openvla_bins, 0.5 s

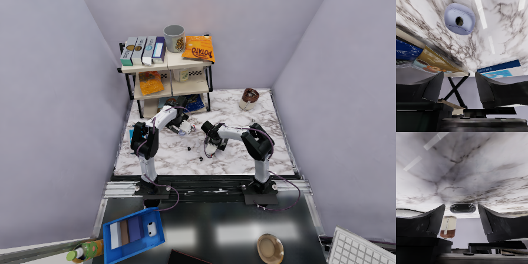R 135 36 1073, 11 26 96, -93 -32 19, 88. L -169 -68 1024, -12 27 95, -51 81 -30, 81. Camera 964, 0 -49 -87

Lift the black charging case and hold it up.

129 128 129 128 128 128 89 128 128 128 128 128 128 202
